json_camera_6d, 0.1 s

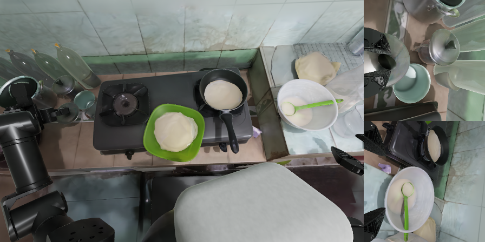R 509 60 535, -31 -50 81, 92 -39 11, 92. L -562 -51 796, -8 -24 97, 99 -15 5, 27. Camera 911, 0 -33 -95
{"right": {"position": [0.509, 0.060, 0.535], "rotation": [-0.256, -0.774, -0.579, 0.916, -0.386, 0.112], "gripper": 0.092}, "left": {"position": [-0.562, -0.051, 0.796], "rotation": [-0.135, -0.960, -0.245, 0.987, -0.151, 0.047], "gripper": 0.027}}

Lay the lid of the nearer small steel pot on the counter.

{"right": {"position": [0.509, 0.060, 0.535], "rotation": [-0.256, -0.774, -0.579, 0.916, -0.386, 0.112], "gripper": 0.092}, "left": {"position": [-0.586, -0.003, 0.804], "rotation": [-0.138, -0.960, -0.242, 0.987, -0.155, 0.053], "gripper": 0.000}}
